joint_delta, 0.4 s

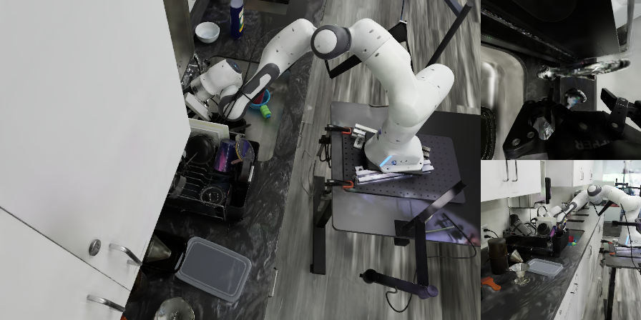R joints -38 72 41 -83 -31 188 80, 863 -40 91, 78 27 -57, 60 -6 79, 88. Camera 472 771 1187, 6 -50 -86, -99 -12 0

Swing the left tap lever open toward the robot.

R500517495508499495492499
